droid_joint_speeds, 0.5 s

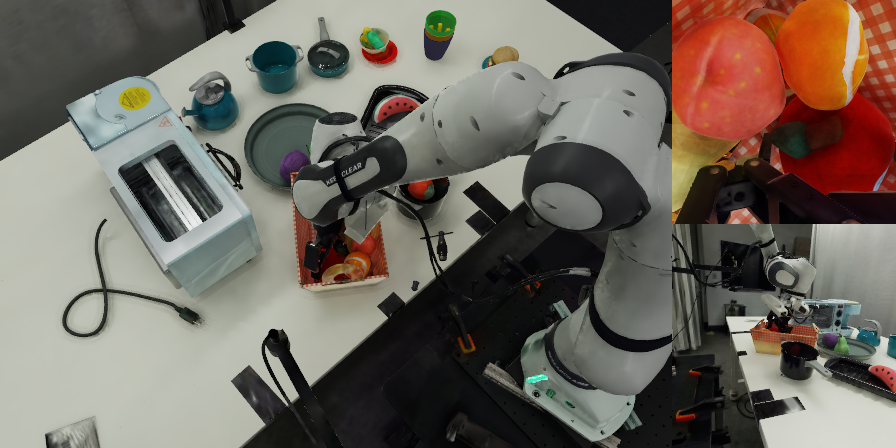R joints 10 20 8 -128 30 135 -25, 445 222 45, -28 33 -90, -27 88 40, 87. Camera 113 469 1059, 35 -29 -89, -65 -76 -1

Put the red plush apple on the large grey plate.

[0.01, 0.00, -0.01, 0.00, 0.00, 0.00, 0.00, 0.01]
